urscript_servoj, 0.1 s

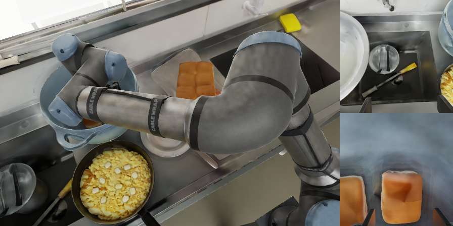R joints -50 -133 -65 -78 85 48, 668 -9 94, -3 -14 -99, -15 -98 14, 78. L joints -45 -54 -110 -85 70 41, 379 407 432, 47 -1 -88, -1 -100 1, 88. Camera 152 5 798, 46 -24 -86, -47 -88 0
servoj([-0.8809, -2.3188, -1.1333, -1.3690, 1.4805, 0.8397]) # right
rq_move(29) # right
servoj([-0.7905, -0.9447, -1.9210, -1.4896, 1.2246, 0.7138]) # left
rq_move(0) # left

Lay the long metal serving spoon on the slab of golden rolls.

servoj([-0.8802, -2.2915, -1.1185, -1.4071, 1.4812, 0.8429]) # right
rq_move(30) # right
